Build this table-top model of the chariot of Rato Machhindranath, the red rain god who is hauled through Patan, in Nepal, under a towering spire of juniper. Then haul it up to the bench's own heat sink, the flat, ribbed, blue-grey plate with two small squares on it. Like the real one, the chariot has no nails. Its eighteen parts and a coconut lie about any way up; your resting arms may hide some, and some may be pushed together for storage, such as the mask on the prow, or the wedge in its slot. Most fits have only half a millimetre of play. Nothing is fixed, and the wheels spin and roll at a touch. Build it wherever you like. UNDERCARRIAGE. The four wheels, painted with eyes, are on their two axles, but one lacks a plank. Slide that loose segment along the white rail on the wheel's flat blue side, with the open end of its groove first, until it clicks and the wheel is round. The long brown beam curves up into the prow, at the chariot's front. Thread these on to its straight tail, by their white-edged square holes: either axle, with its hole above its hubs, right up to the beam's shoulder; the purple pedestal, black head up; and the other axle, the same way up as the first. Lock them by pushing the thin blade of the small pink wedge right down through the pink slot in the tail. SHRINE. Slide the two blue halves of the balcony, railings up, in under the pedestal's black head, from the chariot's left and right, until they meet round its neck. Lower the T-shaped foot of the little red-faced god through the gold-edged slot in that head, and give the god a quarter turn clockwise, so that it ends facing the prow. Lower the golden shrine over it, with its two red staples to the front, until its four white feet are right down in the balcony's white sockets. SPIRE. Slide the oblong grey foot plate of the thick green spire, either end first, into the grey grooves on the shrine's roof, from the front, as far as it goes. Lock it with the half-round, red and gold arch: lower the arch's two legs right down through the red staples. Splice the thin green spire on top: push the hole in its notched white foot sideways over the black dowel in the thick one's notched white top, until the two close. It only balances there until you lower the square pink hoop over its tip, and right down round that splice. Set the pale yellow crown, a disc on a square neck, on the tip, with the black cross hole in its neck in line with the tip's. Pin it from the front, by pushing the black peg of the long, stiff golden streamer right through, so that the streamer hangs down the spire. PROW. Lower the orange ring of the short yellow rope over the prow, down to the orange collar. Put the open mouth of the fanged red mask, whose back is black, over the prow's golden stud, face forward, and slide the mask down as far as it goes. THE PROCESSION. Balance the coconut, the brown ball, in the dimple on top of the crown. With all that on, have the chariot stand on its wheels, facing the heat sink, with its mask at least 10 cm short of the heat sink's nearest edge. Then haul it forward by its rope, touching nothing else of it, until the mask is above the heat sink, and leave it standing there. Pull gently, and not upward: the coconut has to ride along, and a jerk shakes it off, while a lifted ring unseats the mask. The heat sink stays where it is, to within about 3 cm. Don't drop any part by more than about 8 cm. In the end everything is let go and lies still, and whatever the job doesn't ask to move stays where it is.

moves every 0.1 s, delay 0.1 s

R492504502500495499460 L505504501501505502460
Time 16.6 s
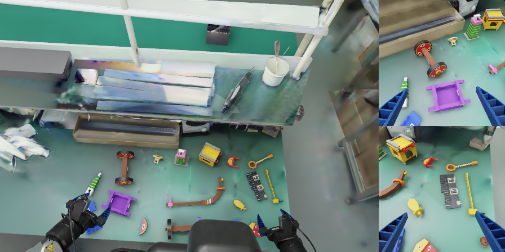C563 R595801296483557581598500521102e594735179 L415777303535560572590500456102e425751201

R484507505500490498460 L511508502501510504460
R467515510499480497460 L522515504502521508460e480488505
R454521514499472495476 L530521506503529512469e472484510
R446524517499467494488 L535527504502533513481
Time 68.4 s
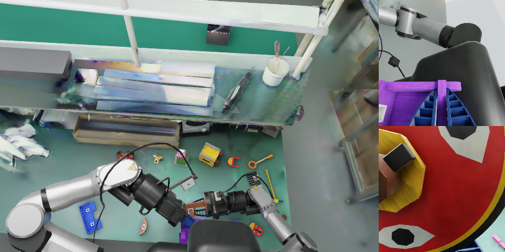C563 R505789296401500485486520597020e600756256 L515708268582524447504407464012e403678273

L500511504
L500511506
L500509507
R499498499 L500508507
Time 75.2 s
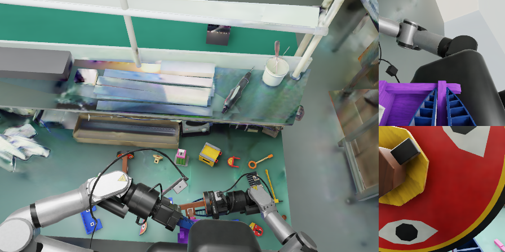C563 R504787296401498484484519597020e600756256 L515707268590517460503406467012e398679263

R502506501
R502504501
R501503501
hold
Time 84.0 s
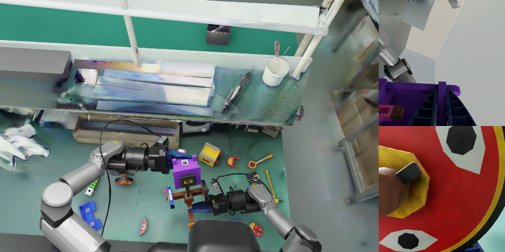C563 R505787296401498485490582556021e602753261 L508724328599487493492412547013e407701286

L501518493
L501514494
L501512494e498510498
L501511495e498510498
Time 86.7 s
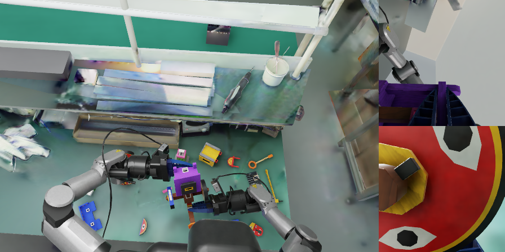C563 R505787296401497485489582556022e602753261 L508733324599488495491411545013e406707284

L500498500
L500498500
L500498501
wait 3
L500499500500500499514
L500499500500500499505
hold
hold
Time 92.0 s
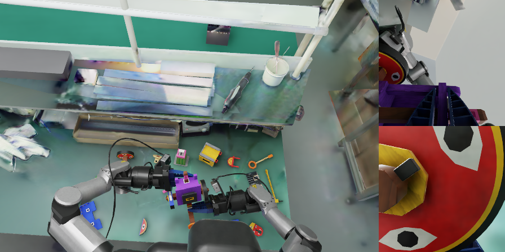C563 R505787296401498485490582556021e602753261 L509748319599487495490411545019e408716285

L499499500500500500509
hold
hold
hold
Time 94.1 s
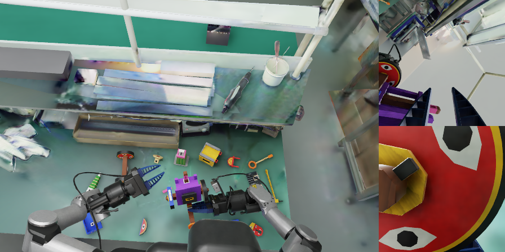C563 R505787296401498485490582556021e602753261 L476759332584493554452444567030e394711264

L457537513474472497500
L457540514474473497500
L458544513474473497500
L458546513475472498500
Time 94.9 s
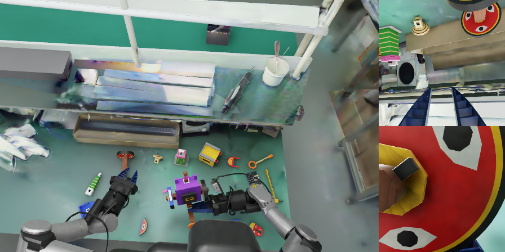C563 R505787296401498485490582556021e602753261 L440796342523545586405492530030e392712259

L467552512479477496500
L470549512482479497500
L480535509488486499500
L487523507492492500500
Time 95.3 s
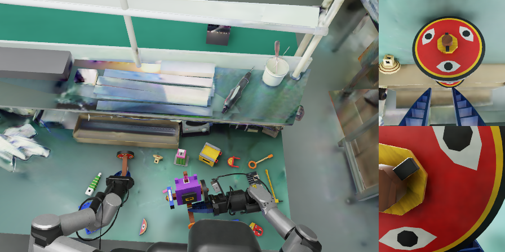C563 R505787296401498485490582556021e602753261 L426818347499569573400502497030e396719264

L494511504496496500500
L498503502
hold
hold
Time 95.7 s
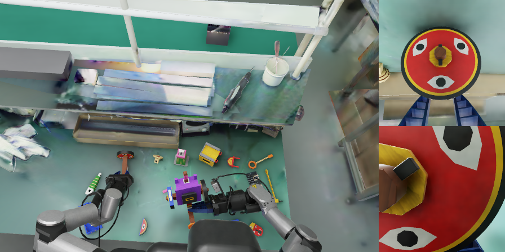C563 R505787296401498485490582556021e602753261 L424820348497571570400502494030e397721267

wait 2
L499506504500500500518
L498510509501500499518
L499513514501501499511
L499514517
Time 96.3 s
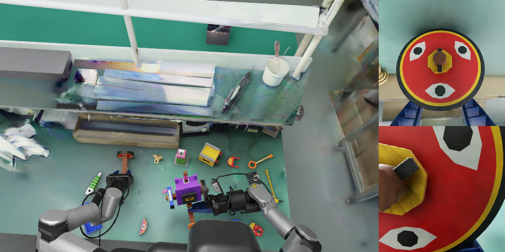C563 R505787296401498485490582556021e602753261 L424823350497571571400502494047e399723268

L500511515
L500508511
L500504506
L500501503
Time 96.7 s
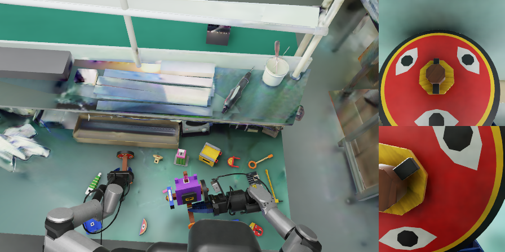C563 R505787296401498485490582556021e602753261 L424828354498571571400502494048e401727270

hold
hold
hold
L500499501501500500462
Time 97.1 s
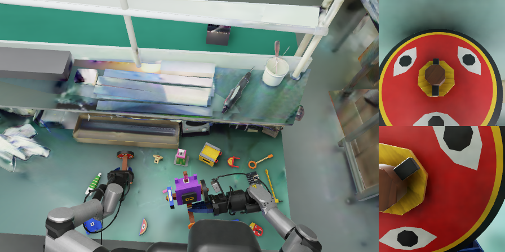C563 R505787296401498485490582556021e602753261 L424828355498571571400502494048e402728270

L500499501501500500462
L500500500500500500474
L500500500500500500488
L500500500500500500488
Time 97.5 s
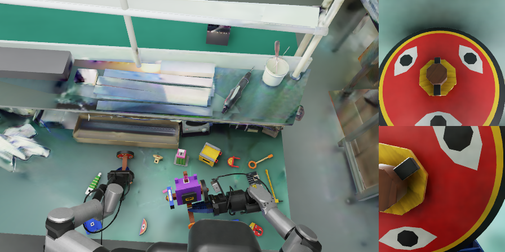C563 R505787296401498485490582556021e602753261 L424827355498570571400502494022e401728270

L500500500500500500488
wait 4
R500500497 L500493500
R500500494501501501490 L500487500
R500500488503501501490 L502470499500501497490
R500500484504500501490 L506457497501502493490
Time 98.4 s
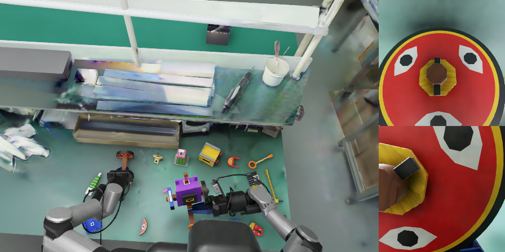C563 R505787295401497486489581557021e603753259 L424824354499571571400504495022e400724269

R500499483506500501490 L516446494501504486490
R500499484508501501490 L525443491501505480490
R500499488510501502490 L531442489501507478490
R500498491511500503490 L534444487500508477490
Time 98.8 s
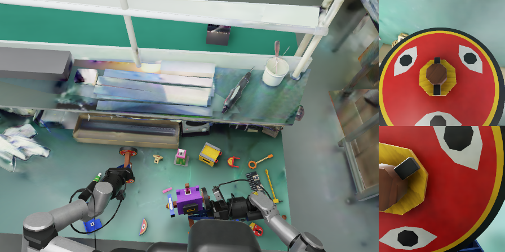C563 R505787289401497486488575565021e605753254 L433803351519568571404527500022e394710263

R500498498512500503490 L536445486498509478490
R499497502512501503490 L532452487498508481490
R499499503506501501490 L520467492500505488490
R499500507505500501490 L521465488498506487490
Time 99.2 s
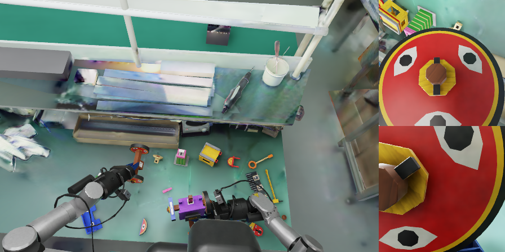C563 R505786288401495486486563576021e605754253 L447783346546559566416554510022e390703252

R499499512508500502490 L531453483496509482490
R499499518508501501490 L536443482497510480490e497508478
R499500518505501501490 L535446480496511481490e498512482
R499499514503500501490 L534446478495512482490
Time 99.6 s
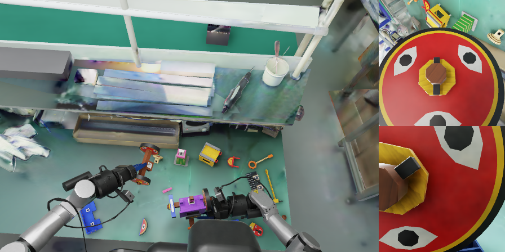C563 R505786293401494486485556581021e603755256 L460765339568548556434574516022e389704245

R498499510 L534444478495513482490
R499499506 L534445476495514482490
R499499502 L534446475494515483490
L534447472493517484490
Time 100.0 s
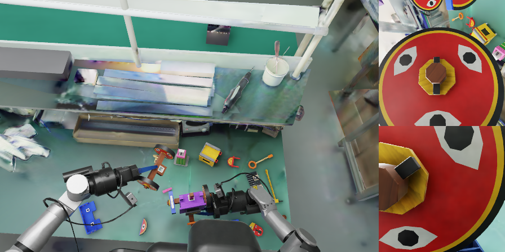C563 R505786296401494486485555582021e601755258 L474744329587532537459589519022e389707244

L534448470492520484490e504517519
Re504496504 L535451468491523485490e508525529
Re504496504 L536453467492526486490
R500502499 L534462467491530489490
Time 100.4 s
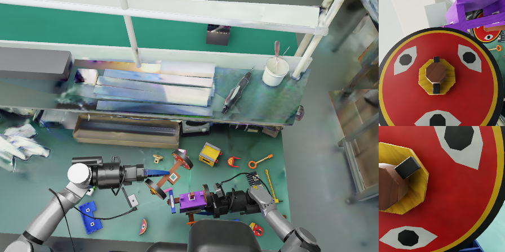C563 R505785296401493486485554582021e601754259 L488724316599514505486598515022e392714254

L533471468490533491490
L531488478491532495490e546535563
L529502486494531498490e557533562
L522508496496523499490
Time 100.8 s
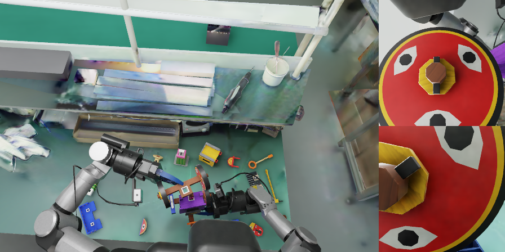C563 R505786296401494485484554582021e601754259 L501717305592502460500600503022e404724275

L516508500498515500490
L508505502499506500490
L503500501
hold
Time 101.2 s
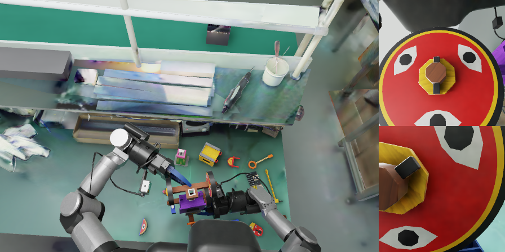C563 R505786296401494486484554582021e601754260 L506720305583500444500600500022e417729288

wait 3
L501500500
L501502500
L501506500
L501510500
L501511500
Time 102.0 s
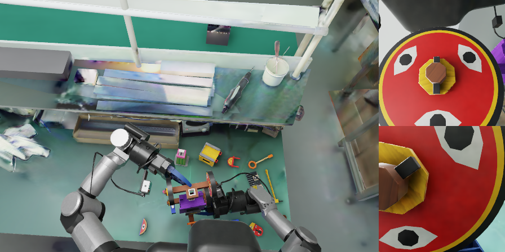C563 R505786296401494486484554582021e601754260 L506721305583500444501600500022e417729288

L500511500
L500511500
L500511500
L500509500
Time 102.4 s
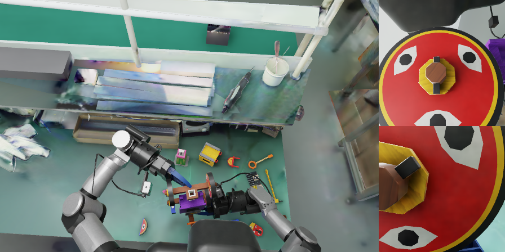C563 R505786296401494486484554582021e601754260 L506726305583500444501600500022e417731287

L500507500
L500504499
hold
hold
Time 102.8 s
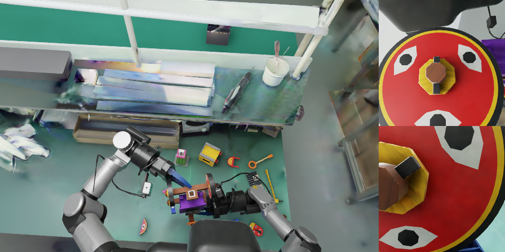C563 R505786296401494486485554582021e601754260 L506727305583500444500600500022e418732287

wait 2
L500503500
L500505500
L500508500
L500511500
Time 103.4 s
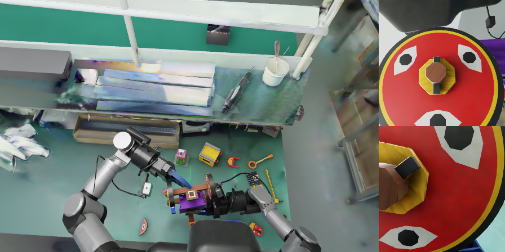C563 R505786296401494486485554583021e601754260 L506728305583500444500600500022e418732287

L500509500
L500506500
L500502500
hold
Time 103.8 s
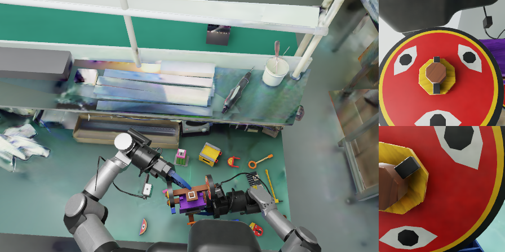C563 R505786296401494486485554583021e601754260 L506731305583500444500600500022e418734286

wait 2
L500503500
L500507500
L500512500
L500514500
L500511500
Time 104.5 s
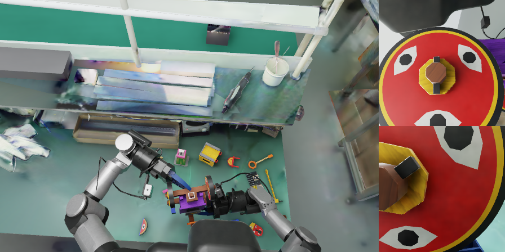C563 R505786296401494486485554582021e601754260 L506735305583500444500600500022e419735286

L500507500
L500503500
hold
hold
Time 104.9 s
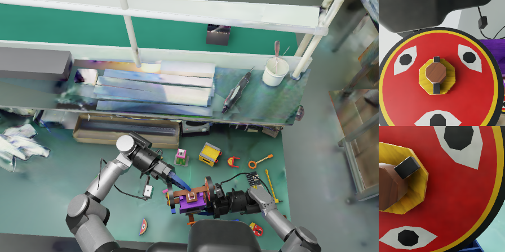C563 R505786296401494486485554582021e601754260 L506737305583500444500600500022e420736286

hold
L500501500500500500514
L500501500500500500514
L500500500500500500511
hold
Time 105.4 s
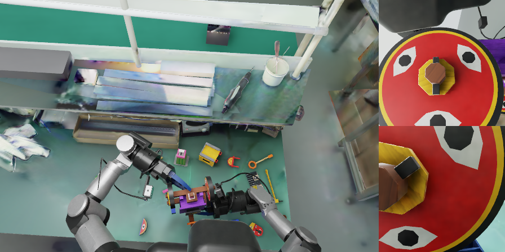C563 R505786296401494486485554582021e601754260 L506737305583499444501600500034e420736286

hold
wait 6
L496500503500500500505
L491500506500500500505
L484505516497497501500
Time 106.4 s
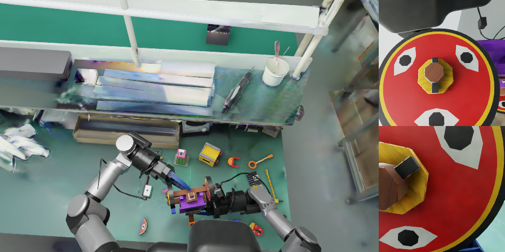C563 R505786296401494486485554582021e601754260 L505738305583500444500600500037e420736286

L479509524495495503500
L479524533488489507500
L482536537483484509500
L482549536477479512500
